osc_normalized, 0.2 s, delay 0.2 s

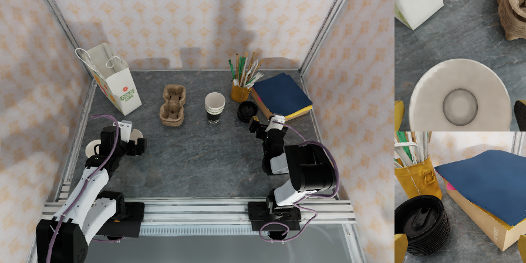R 363 -310 103, 96 -12 -24, -16 -98 -14, 93. L 272 265 113, 73 -10 -68, -14 -99 0, 92. Camera -176 -15 970, 49 1 -87, 0 -100 -1

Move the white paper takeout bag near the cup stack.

[0.000, 0.000, 0.000, 0.000, 0.000, 0.000, -1.00, -0.021, 0.001, 0.089, -0.004, 0.000, 0.006, -1.00]
